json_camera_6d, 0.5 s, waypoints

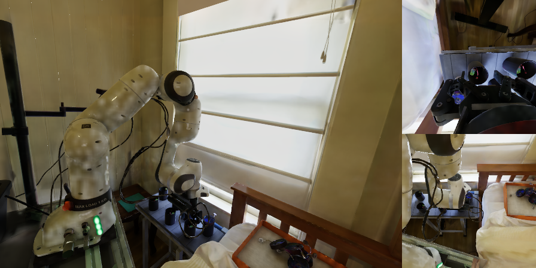R -64 456 836, -8 97 22, -77 -20 61, 83. Camera 556, 7 -97 -22
{"arm": {"position": [-0.064, 0.456, 0.836], "rotation": [-0.634, 0.121, -0.764, -0.769, -0.203, 0.606], "gripper": 0.083}}

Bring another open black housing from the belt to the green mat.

{"arm": {"position": [-0.059, 0.476, 0.845], "rotation": [-0.637, 0.120, -0.761, -0.767, -0.198, 0.610], "gripper": 0.082}}
